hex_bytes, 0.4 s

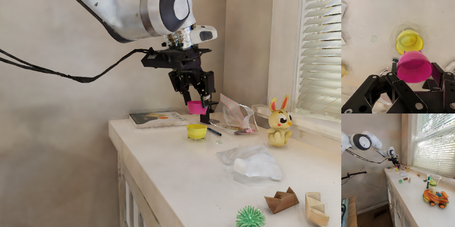R 73 137 812, 24 94 24, -71 0 70, 59. Camera 238, 0 20 98, 100 0 0

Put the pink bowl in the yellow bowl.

86D8008E3800800800C72
